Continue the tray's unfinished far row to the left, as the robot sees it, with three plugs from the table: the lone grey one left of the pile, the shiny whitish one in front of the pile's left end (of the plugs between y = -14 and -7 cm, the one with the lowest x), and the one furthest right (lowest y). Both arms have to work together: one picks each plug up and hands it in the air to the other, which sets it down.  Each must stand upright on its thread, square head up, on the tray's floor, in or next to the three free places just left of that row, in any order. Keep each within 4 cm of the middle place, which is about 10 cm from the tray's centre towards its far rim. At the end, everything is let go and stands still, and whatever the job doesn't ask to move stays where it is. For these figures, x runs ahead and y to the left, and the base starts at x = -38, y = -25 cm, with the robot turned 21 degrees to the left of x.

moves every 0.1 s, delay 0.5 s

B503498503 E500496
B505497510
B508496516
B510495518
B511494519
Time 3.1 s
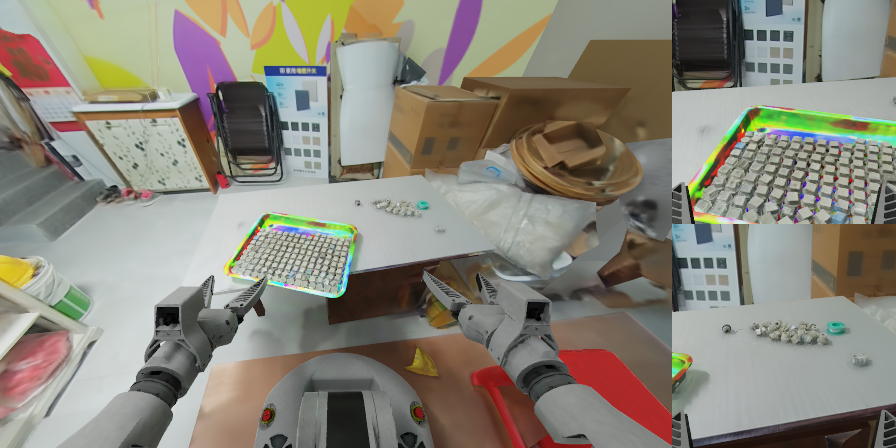C541 R571610329500537593600502499119e552558168 L441610326499537593600500501119e443556163 E500542

B512493519
B512492519
B512492519
B512492520
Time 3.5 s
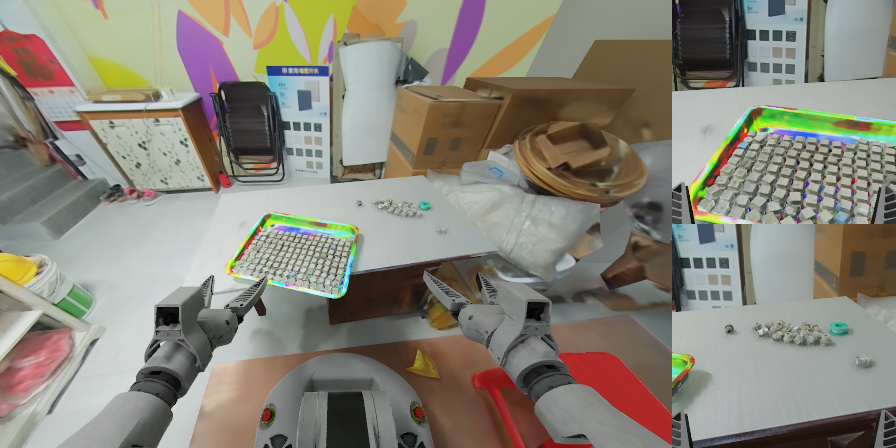C541 R565610329500537593600502499119e545559168 L435611327499537593600500501119e436556164 E500542

B512493520
B512493520
B512493520
B512492519
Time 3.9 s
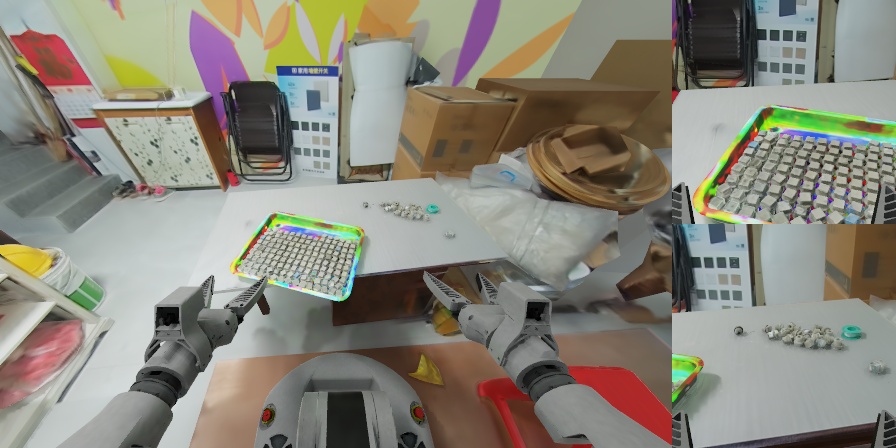C541 R567610332500537593600502499119e548559171 L437611329499537593600500501119e439556166 E500542

B512492519
B512492519
B512492519
B512492520
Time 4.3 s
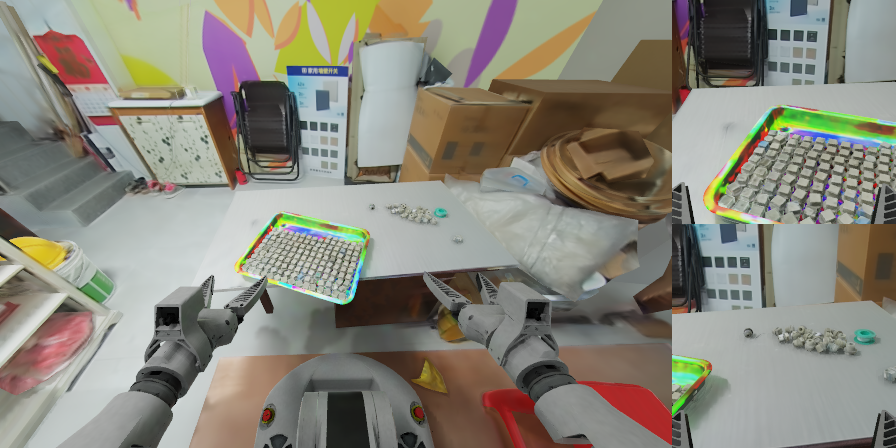C541 R571609330500537593600502499119e551557168 L441609327499537593600500501119e442555164 E500542

B512492520
B512493520
B512493520
B512493519
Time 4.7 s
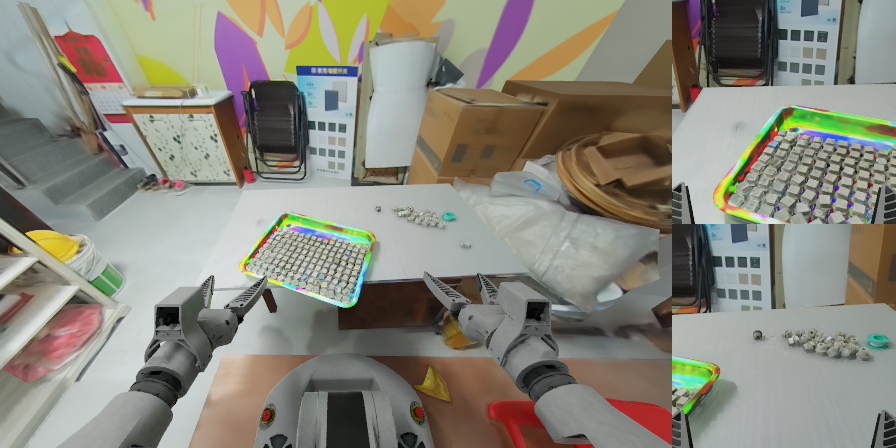C542 R574610328500537593600502499119e554559167 L444611325499537593600500501119e445556163 E500542

B512492519
B512492519
B512492520
B511492520
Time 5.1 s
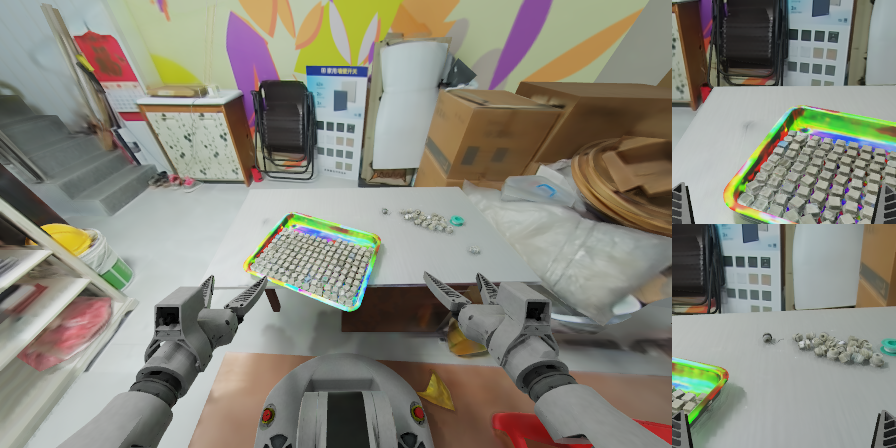C542 R570612330500537593600502499119e551560168 L439612327499537593600500501119e441558164 E500542

B511492520
B511492520
B512492519
B512492519
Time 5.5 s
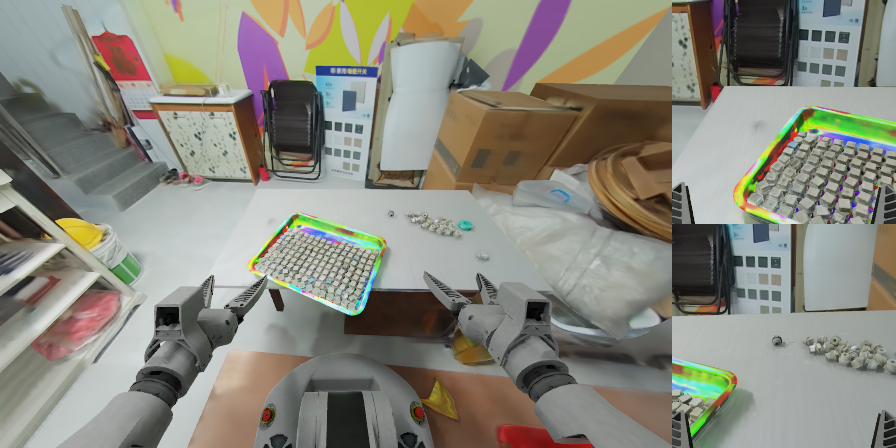C542 R569610328501537593600502499119e548559167 L438611326500537593600500500119e439556163 E500542

B512492519
B512493520
B511493520
B511493520
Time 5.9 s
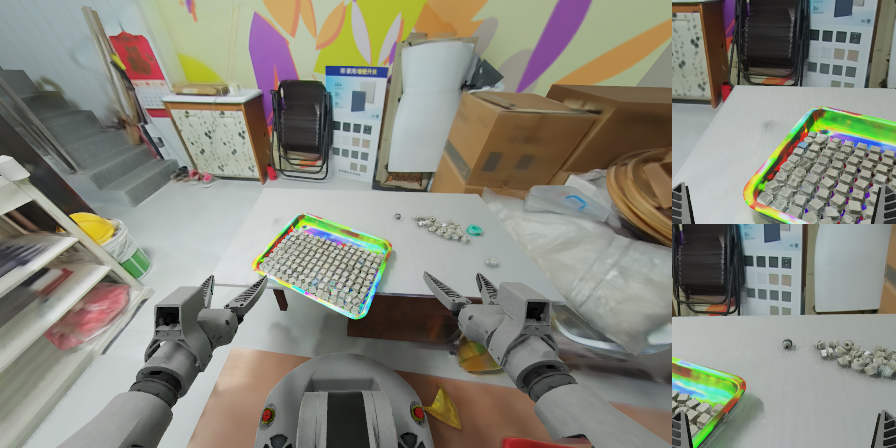C542 R573611327500537593600502499119e553560166 L442612324499537593600500501119e444558161 E500542

B511492520
B511492520
B512492519
B512492519
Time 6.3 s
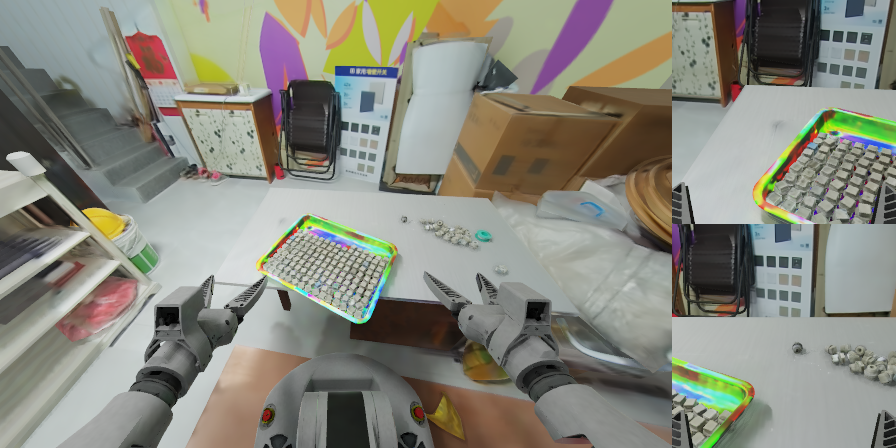C542 R570611328500537593600502499119e551560167 L440612325499537593600500501119e441558162 E500542

B512492519
B511492520
B511492520
B511492520
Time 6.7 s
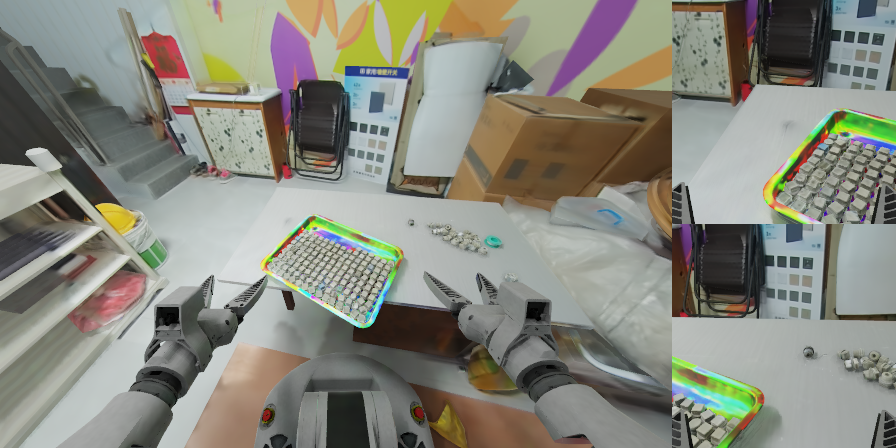C542 R571611327501537593600502498119e550560166 L440612325500537593600500500119e441558163 E500542

B511492519
B511492519
B511492519
B511492520
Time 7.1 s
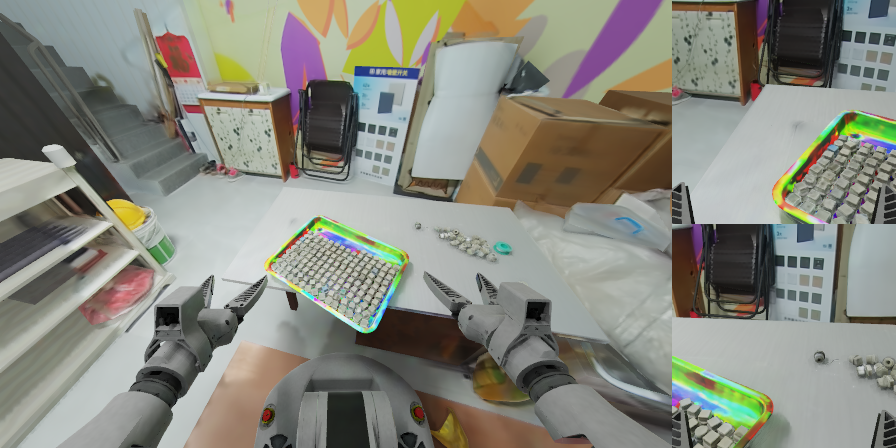C542 R571610329500537593600502500119e552559168 L440611326499537593600500501119e443556163 E500542

B511492520
B511492520
B511492520
B511492519
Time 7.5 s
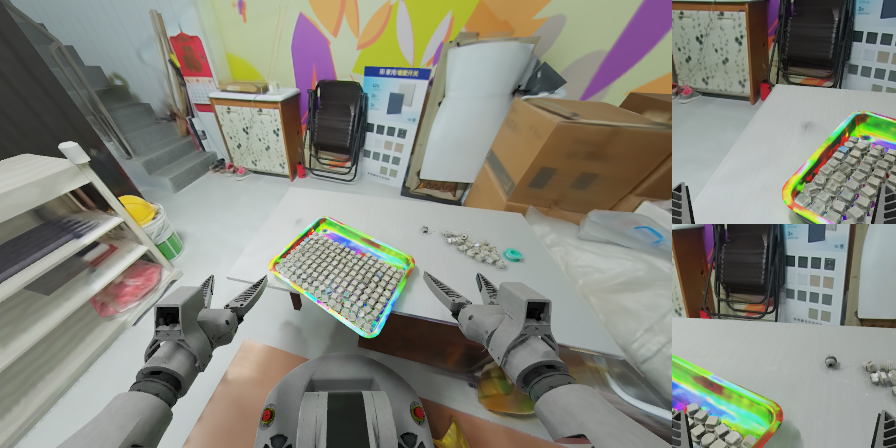C541 R571609328500537593600502499119e551558167 L441610326499537593600500501119e442555163 E500542

B511492519
B511492519
B511492520
B511492520
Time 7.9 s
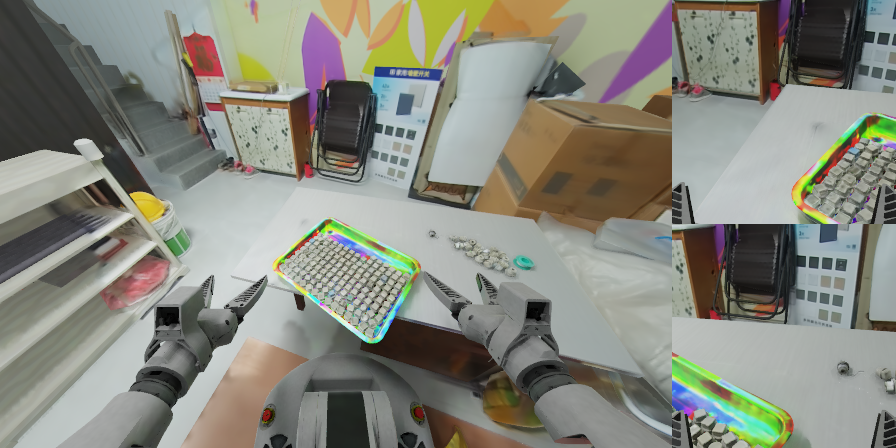C541 R569612330499537593600502500119e551561168 L439612326498537593600500502119e442558163 E500542

B511492520
B511493520
B511493519
B511493519
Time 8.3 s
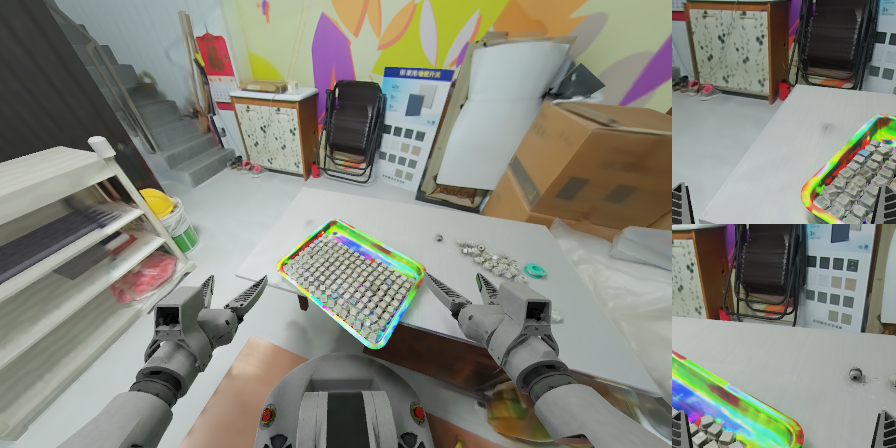C541 R573607330500537593600502499119e554556169 L442608327499537593600500501119e444554165 E500542

B509494514
B506496508
hold
hold
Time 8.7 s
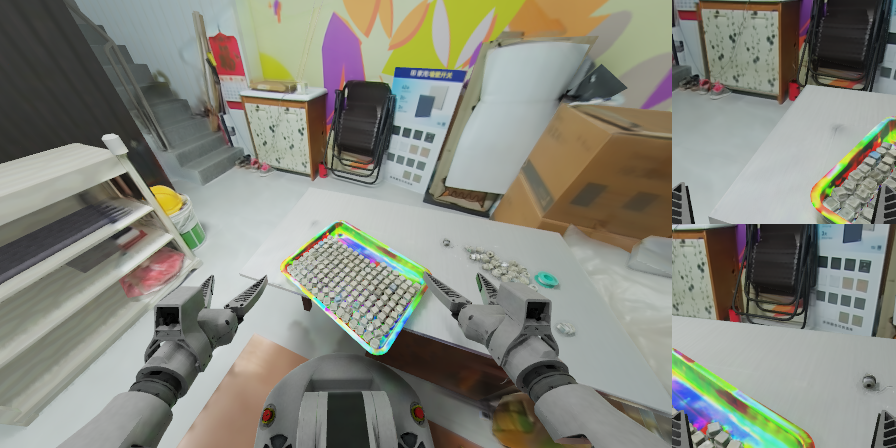C542 R572611328499537593600502500119e554560166 L442612324498537593600500502119e445557161 E500542

hold
hold
R505502507499493495495 L503500505499506503494
R510503515497486490495 L507500509498511506494
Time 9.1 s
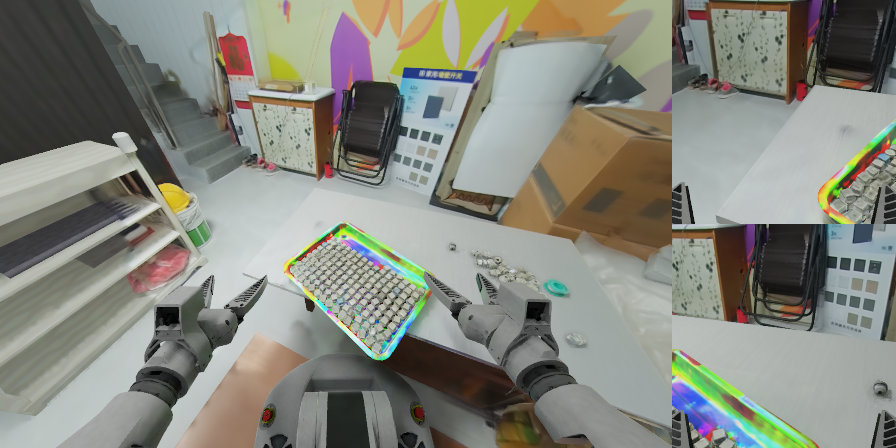C542 R572611327499537593600502500119e555561166 L442611323499537593600500502119e443557161 E500542

R510504521497483489491 L510498514498514507490
R509503523498483489494 L511496515499514507494
R511505524498483489491 L512495517499514507490
R512505524498483489494 L512494517499514507493
R513505525498483488491 L512493518499514507489
R513506525498483488495 L512493519499514507493
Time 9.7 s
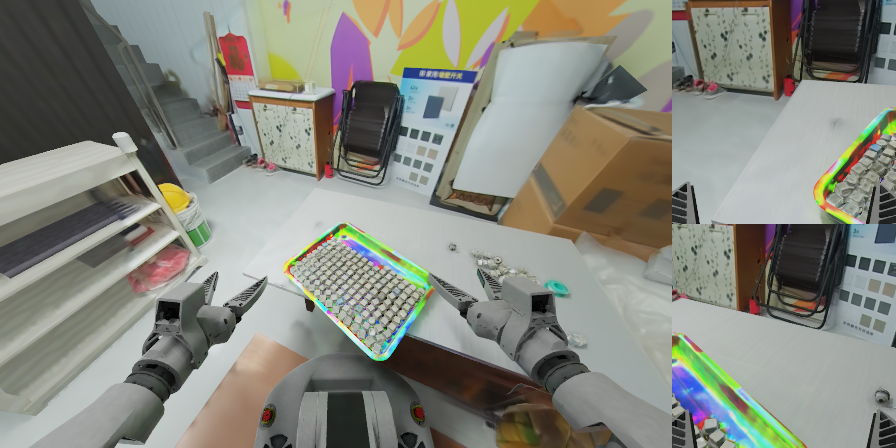C542 R576612330490540591599491515111e564569170 L443612325507540591599507489109e437560163 E500542

R514506526499483488491 L512493520498514508490
R515505527499482488494 L511493520498514508494e457512543
R516505527499482487491 L511492521499514508490
R518505527500483486494 L510493521499514508493
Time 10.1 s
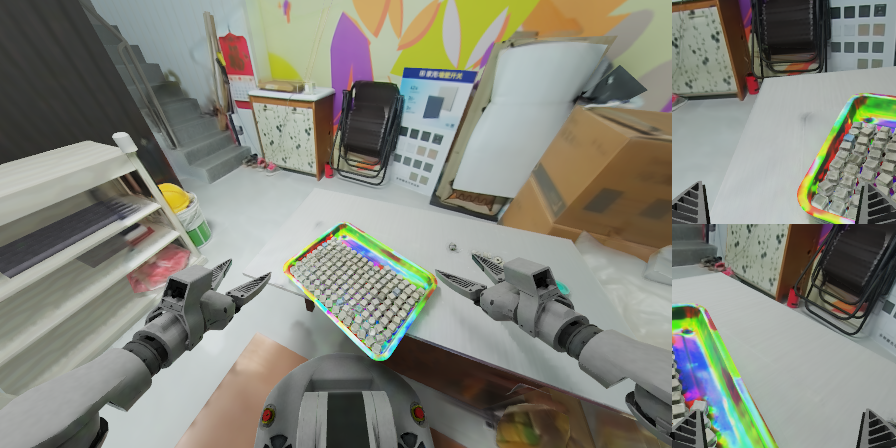C542 R581615339477546586590476537098e585581183 L447610331521543588594516470095e424567172 E500542

R518505526501483486491 L510492521498514508490
R518506526500483487494 L509491521498514508494
R516507526500484487491 L509490522499513508490
R517506526500484486494 L508490523499513508493
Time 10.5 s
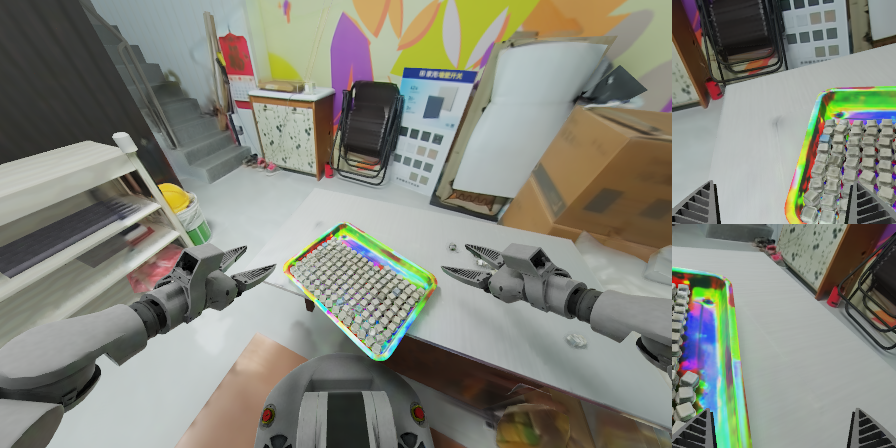C542 R587618348464552577573465558086e604583198 L452608338533548581584524452082e409572187 E500542

R517507524500483485491 L510491522499514508489
R518506525501483485494 L509490523499514508493
R518505525501484486491 L510489523499514508490
R518503524501484485495 L509487523500513508494
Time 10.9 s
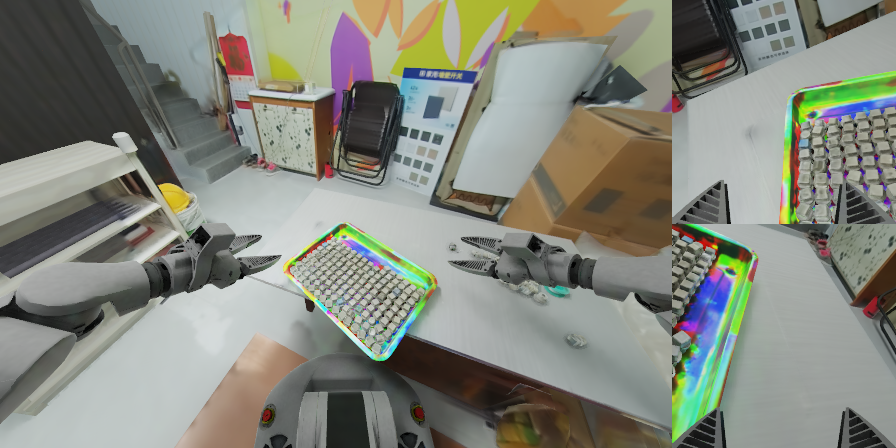C542 R593622357458559568551454572073e617579214 L456605346543554572571530436068e395570205 E500542

R518502524502484485491 L508487523500513508490
R518501524502485485494 L508487523500514508493
R519499525502485485491 L507485525501514509489
R519496526503485485495e496498545 L506483525501513509493
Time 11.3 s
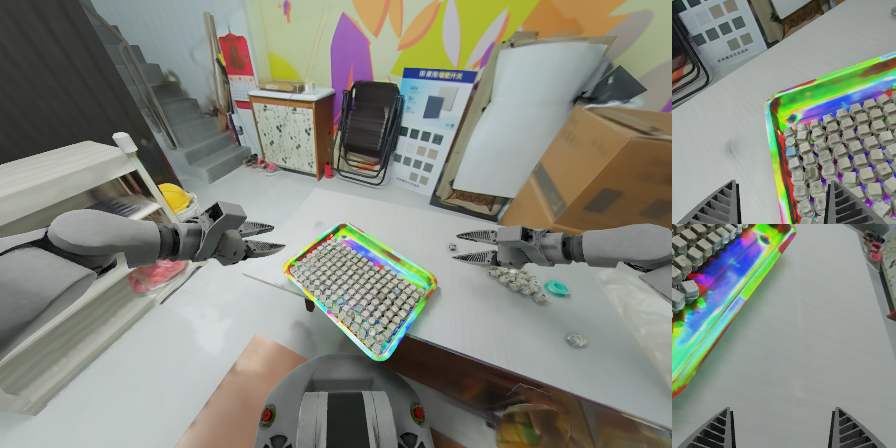C542 R599628365454568558524447581061e625573231 L461604353550561561554533422054e386563225 E500542

R518491528504485485494e491504545 L505481526501513508494
R511494526503486486500 L504478528502513508500
R510496524503486486500 L504475530504513508500e509493543
R509497523503485486500 L507474528503513507500e511496543
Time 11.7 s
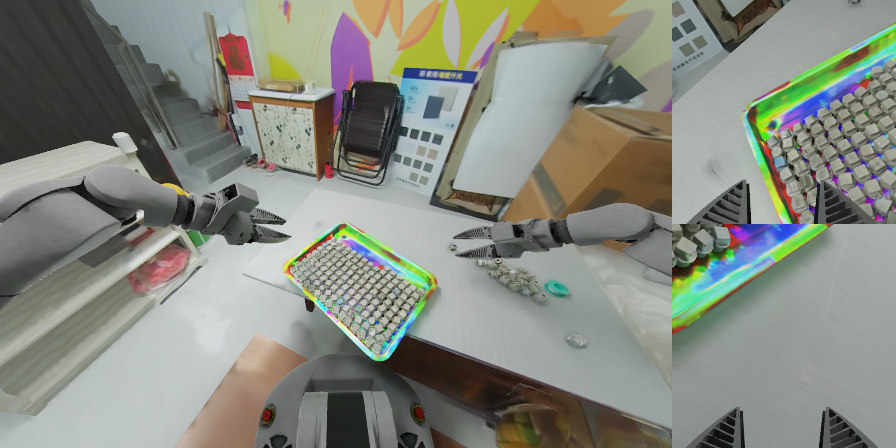C542 R603635370457577546495446584049e628568248 L466603359555569548534534412039e382551243 E500542

R508499520502485486500 L511479524502513506500
R507499519502486486500 L510479524502513506500
R506501517501486486500e492490529 L511483520501514506500
R505503515501486486500e492489526 L511486518500514506500e515470537
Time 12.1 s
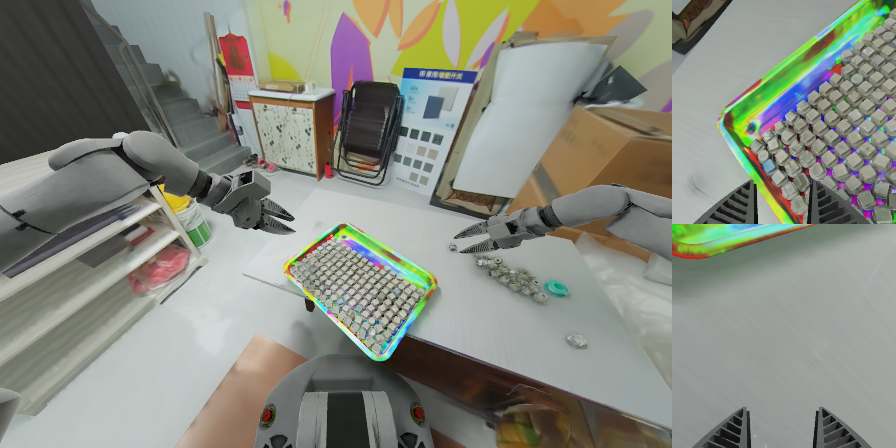C542 R610637377465585540466449579043e625568263 L468602365554577535512534407034e383542261 E500542

R507498518502486486500 L509487518501514506500e515457534
R504502515501486486500 L505480522503513506500
R502503513500486485500 L505480521503513506500
R501503511500487486500 L507485515501513506500
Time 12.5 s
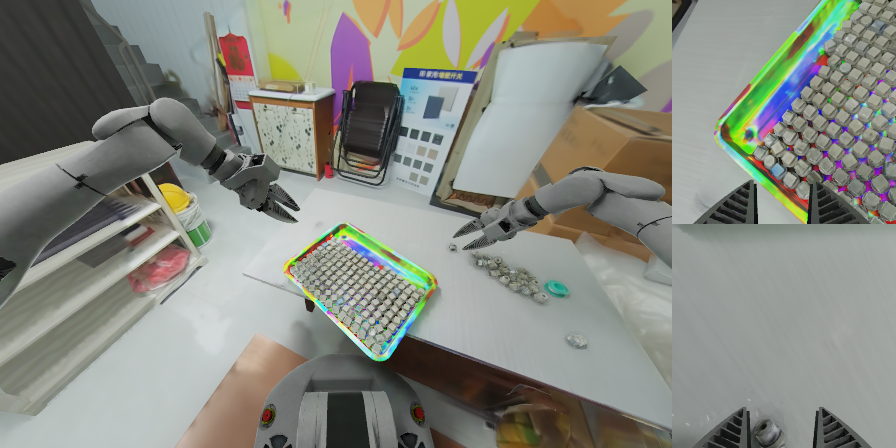C542 R614642382477592533438461568043e619567277 L473601371552583520487531406034e389537278 E500542

R498500509501491492500 L505484513502508504500
R498501507501492493500 L505484512503507503500
R501503505500492491500e500495505 L504495506500508504500
R499503505499492491500e499495505 L504495506500508504500e522473515
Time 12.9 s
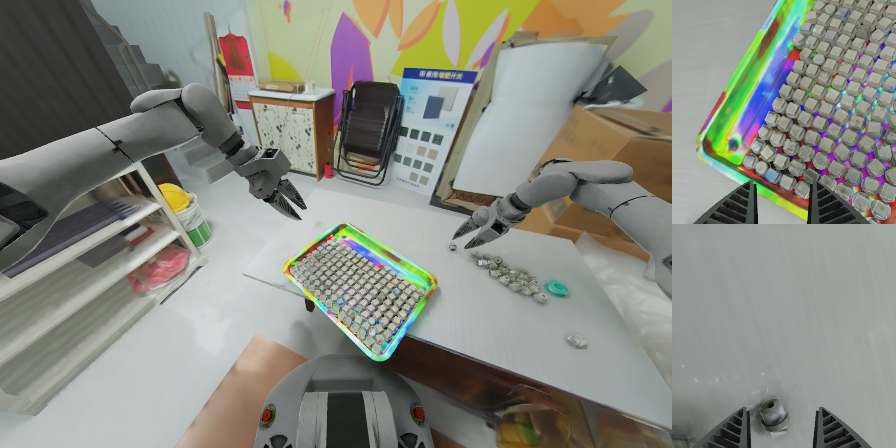C542 R617644386492595530419476554043e616565284 L475602375547588508467526409034e395525290 E500542

R503497508501495494500 L504490508502506502500
R501498508501495494500 L504492507502506502500
R500502504500493492500 L503499503500507504500
R499503504500492492500 L504500502500507504500
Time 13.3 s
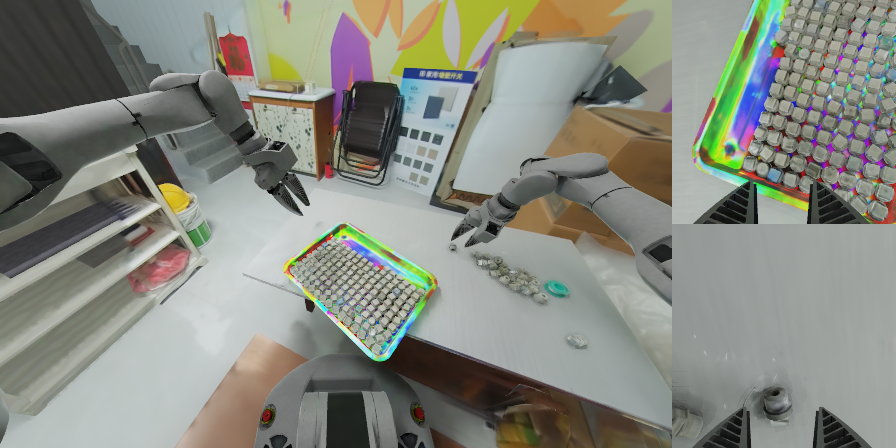C542 R616647387498596529412485545043e614564287 L476601377543590503457524413034e402517297 E500542

R500502503500493493500 L504495504501506503500
R498500502500496496500 L502496502500504502500e514487506
R498499502 L502495503e508491503
L502494504
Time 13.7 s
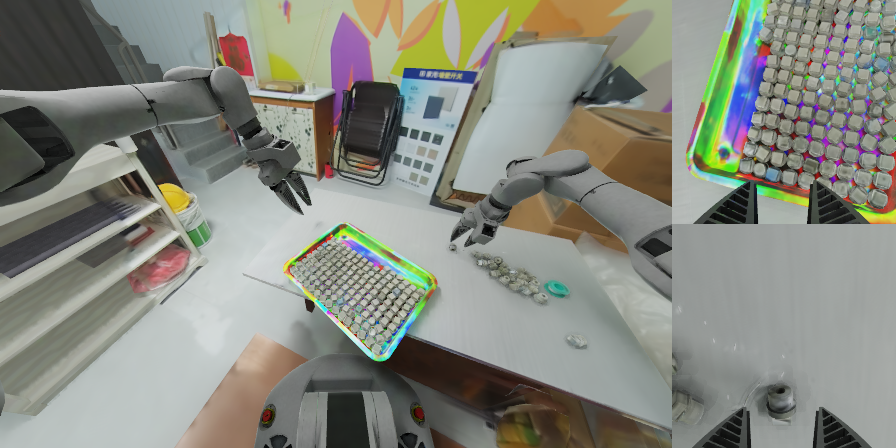C542 R618647389507595529407496536043e613564288 L476601378538592499447521418034e409510302 E500542

L501497502
R502499501 L501497502
R502499501 L501497502
L501498501
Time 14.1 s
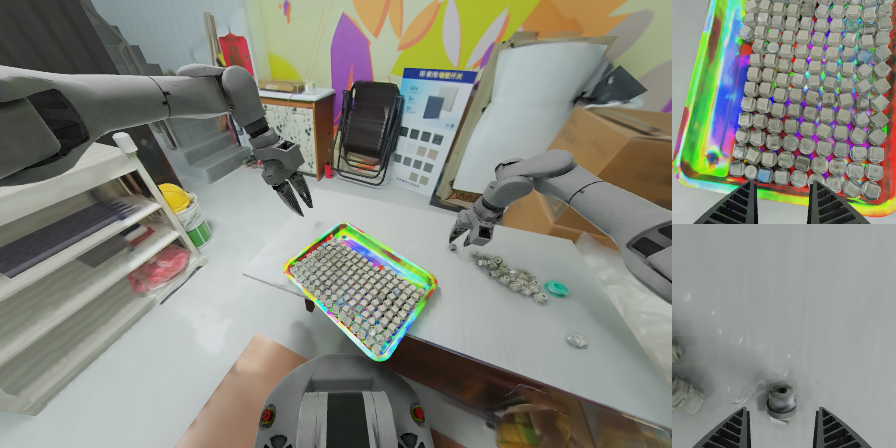C542 R617648389510595529405500532043e613564289 L477601378536593497443519420034e414507304 E500542

hold
hold
hold
R500507499500501500500
R500513498
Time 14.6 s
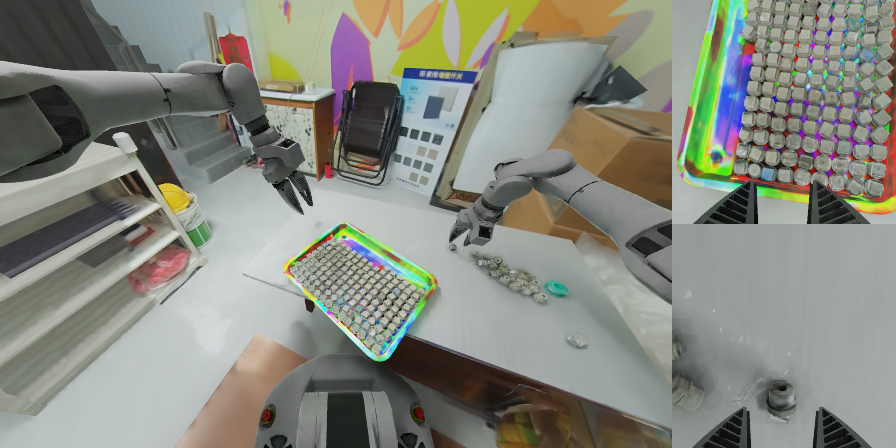C542 R618647390510595530405500532043e613564289 L477600379536593497443520420034e414506304 E500542

R499511498
R499510499500502501500
R500511501
R500512501
R499509500
R499507501
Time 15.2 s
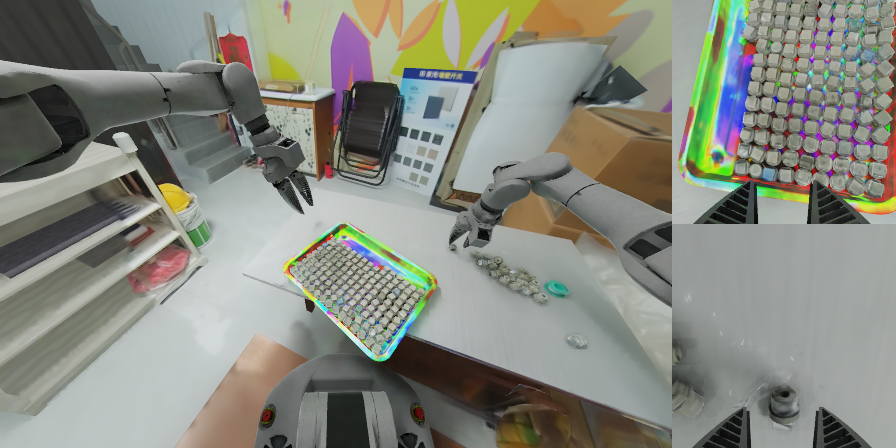C542 R618650389511595529405501532043e612565289 L477600379536593497443520420034e414506304 E500542

R500506502
R500505502
R500504503
R500504503
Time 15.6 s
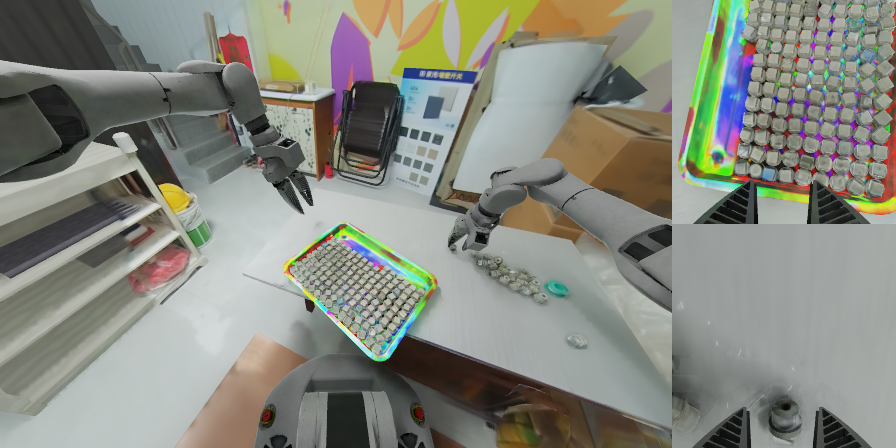C542 R618654389511595529406500533043e612566289 L477600379536593497443520420034e414506304 E500542

R500503503
R500501503
R500500503
R499500503
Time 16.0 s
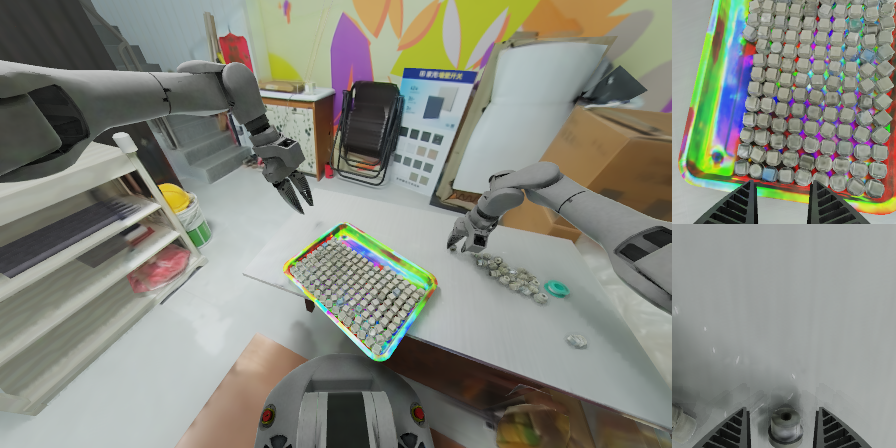C542 R618656389511595529406500533043e611567289 L477600379536593497443520420034e414506304 E500542

R499500502
R500499502
hold
hold
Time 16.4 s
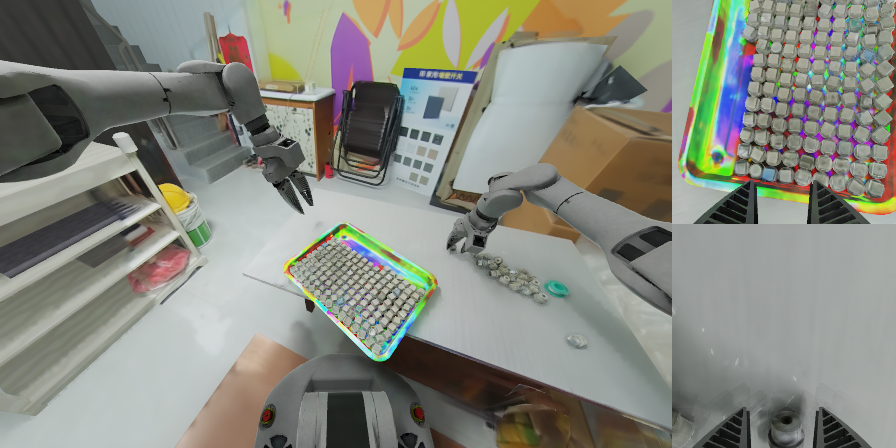C542 R618657389511595529406500533043e611567289 L477600379536593497443520420034e414506304 E500542

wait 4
R500502501
R500505502
R501507502
R500506502 Le506488500
R500505502500500500494 Le507485500
R500504502500500500494 L500494504
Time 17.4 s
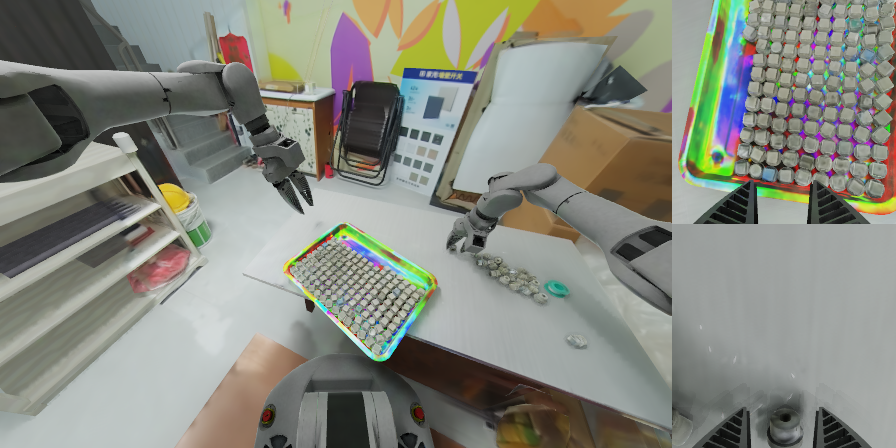C542 R618657390510595529406500534043e610567289 L477600379536593497443520420034e415506304 E500542

R500503501500500500494
R499503501 L497504498
R500502500 L498504498e508487500
R500502500 Le510485500
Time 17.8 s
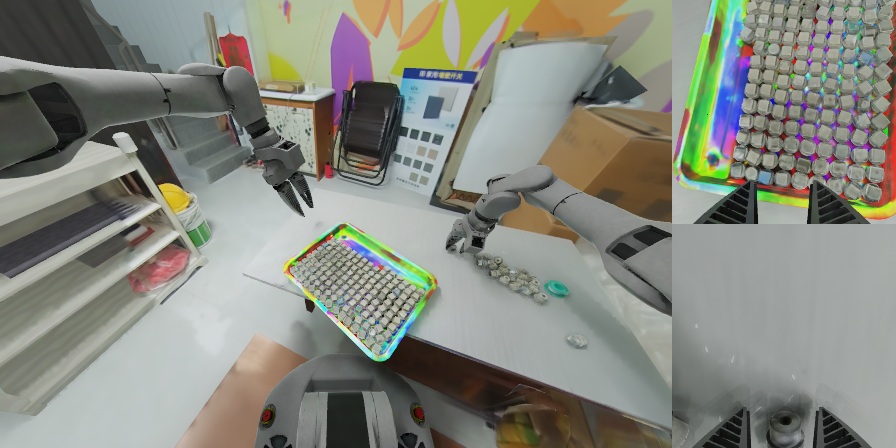C542 R619659391510595529406500534038e609567290 L478600379536593498443520420034e415504305 E500542

R500501499499500500480 L501493504
R500501499499500500480
R499501499499500500491 L498502499
R499502498499500500494 L498502499e509489500
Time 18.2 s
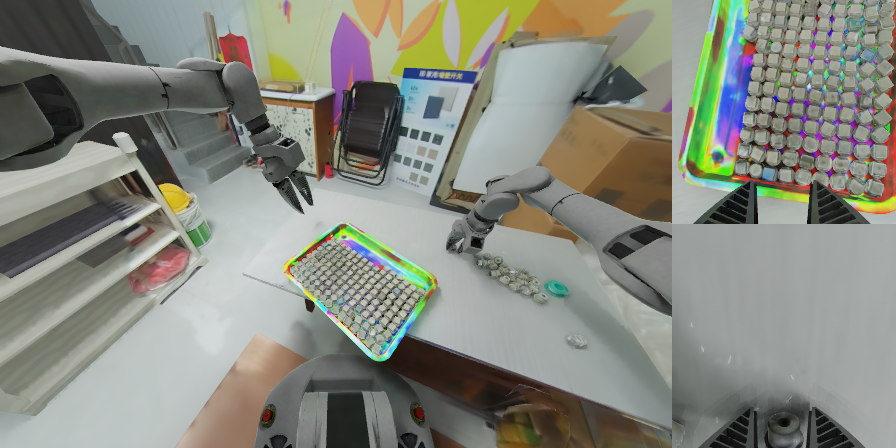C542 R619660391510595530406500534033e609567290 L477602378536593496443519420034e416502304 E500542

R499496497500500499494 L501501500502499499500e504486497
R499490495500500499494 L502495503505499498500
R493479495504495498504 L501499499503499498500
R489470494507490496500 L498503499503498499500
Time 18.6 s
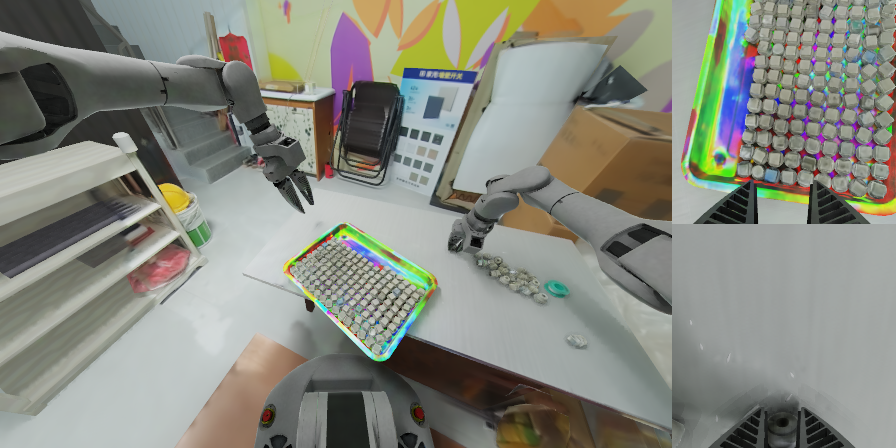C542 R619660392510595529406499534020e609567291 L477601378536593497443519420034e418499304 E500542

R492477492506491496500 L497505498
R487481491505491497500 L497505497502498499500e499490495
R478479493506490497500 L498505498e500489495
R474478493506490498500 L501500498502499499500
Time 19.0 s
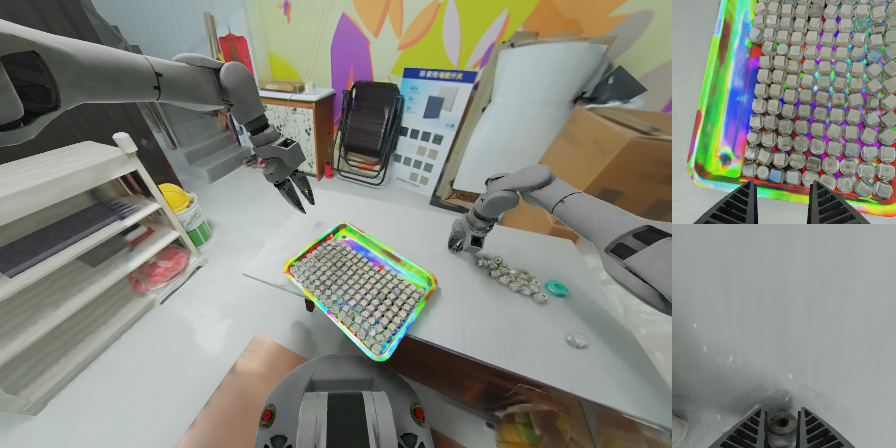C542 R617655391511594532405501531020e612567287 L479599379538593501443524421034e417496303 E500542

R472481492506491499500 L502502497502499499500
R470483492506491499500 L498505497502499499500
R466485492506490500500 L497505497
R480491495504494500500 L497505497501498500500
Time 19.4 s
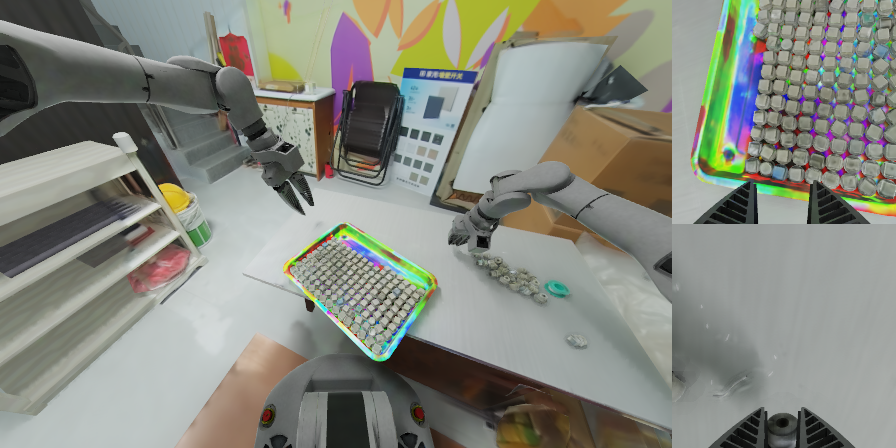C542 R611645389510590542401504517020e620565278 L478600379538592505445527421034e415494301 E500542

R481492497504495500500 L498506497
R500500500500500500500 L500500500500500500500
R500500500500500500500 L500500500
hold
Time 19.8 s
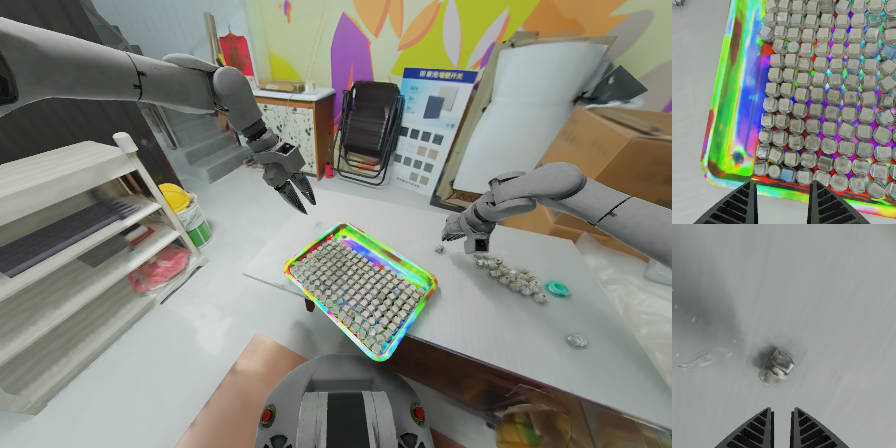C542 R598638385505586550400504503012e625563271 L479600378540591508445531423034e414493299 E500542

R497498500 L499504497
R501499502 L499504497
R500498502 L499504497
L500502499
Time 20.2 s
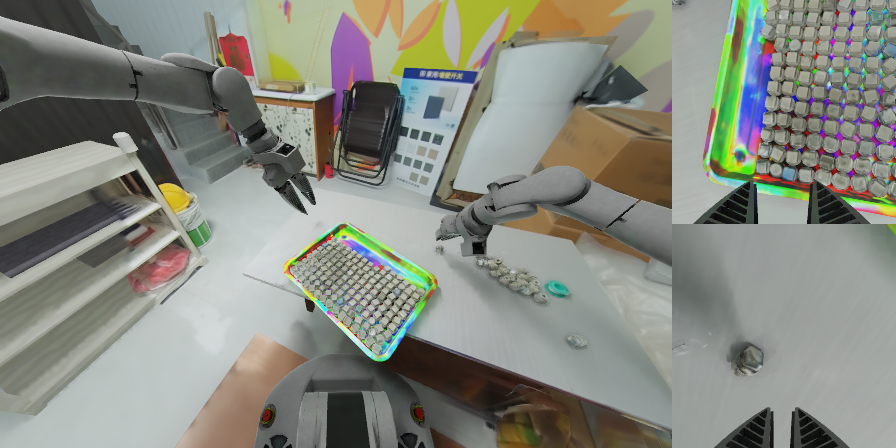C542 R596637385504585552400505500012e626562269 L480599379539591509444532423034e413492298 E500542

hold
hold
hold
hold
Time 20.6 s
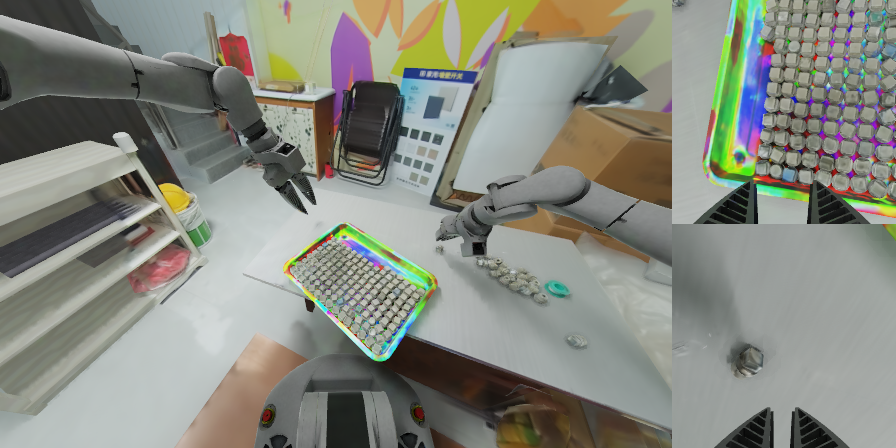C542 R595637384504585552400505499012e626562269 L480599378539592508445531423034e414492298 E500542

R506503503498506502508
R511505507496512504508
R511506510495515505511
R509507510495515505508
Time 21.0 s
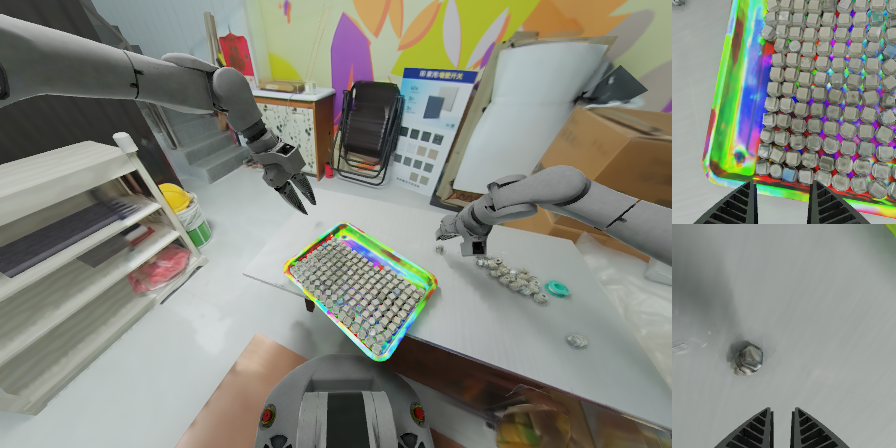C542 R595637385504585553400504499012e626563270 L480600378540591509445531423034e414492298 E500542

R508508510495515505512
R508510510495514505508
R508511509495514505511
R508511509495515505508
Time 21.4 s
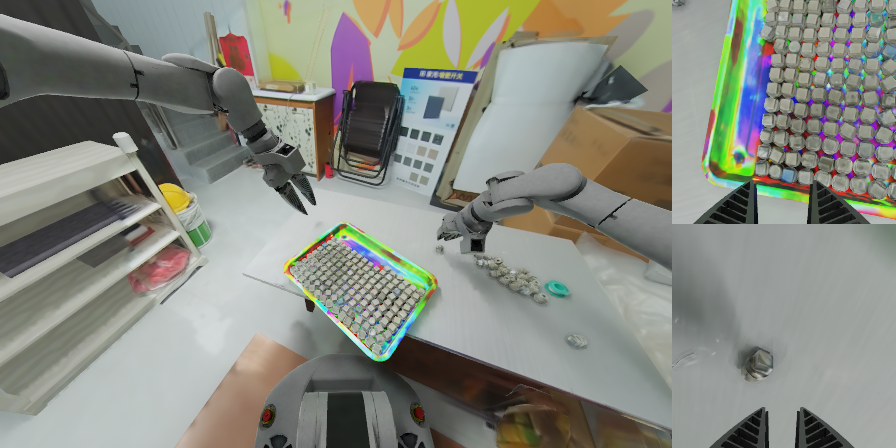C542 R600639387508588547401500516023e622565274 L480600378540591508445531423034e414492298 E500542

R506513508495515505508
R505513508495515505500
R504514507495514505500e487495519
R503513507495514505500e488493519
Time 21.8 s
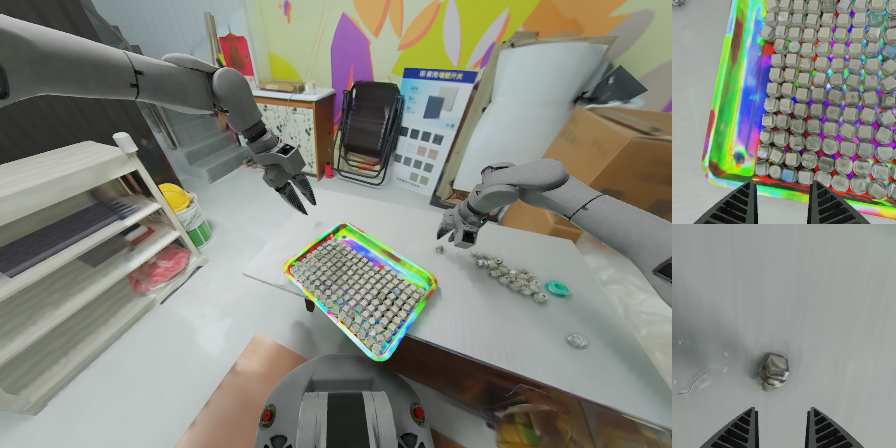C542 R603643390511591539406497534035e617568281 L480600378540591508445531423034e414492298 E500542

R503502509499509503500
R500503507499508503500
R500508502497508503500
R500509502497508503500
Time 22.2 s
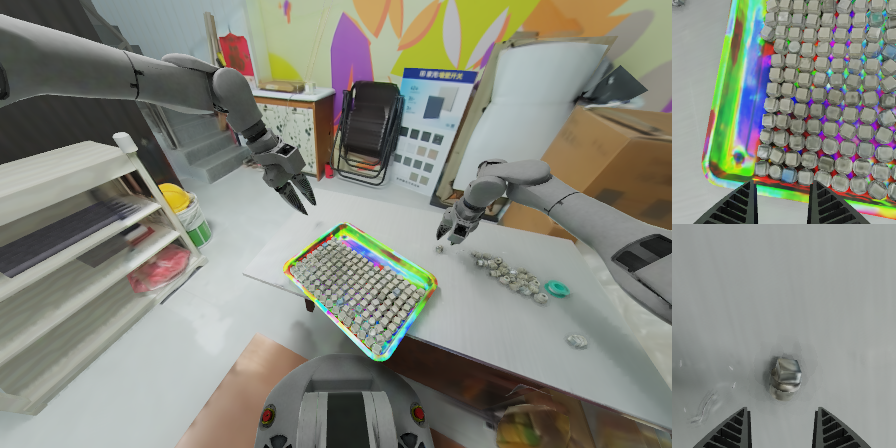C542 R606650391512595528415495553042e610569288 L480600378540591508445531423034e414492298 E500542

R499505502498506502500e496493509
R499505502499502501500e501492505
R501500506
R501500504
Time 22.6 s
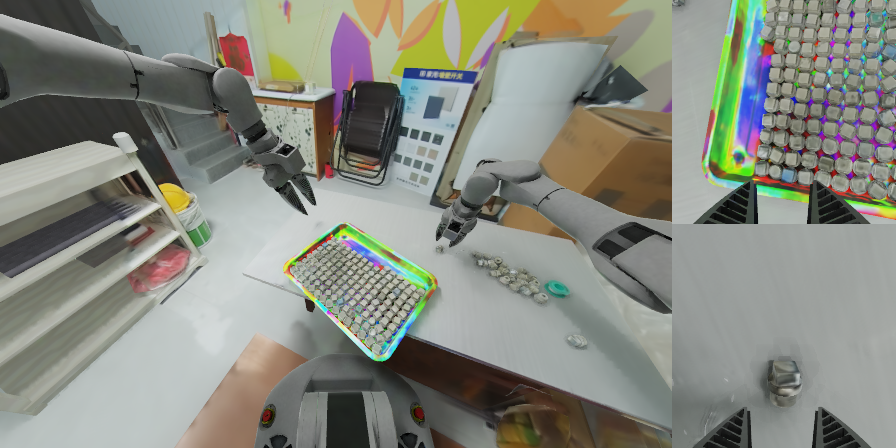C542 R608652393511596524424493564042e607567292 L480600378540591508445531423034e414492298 E500542

R500503502
R500504502
R500504501
R500503501e503494502
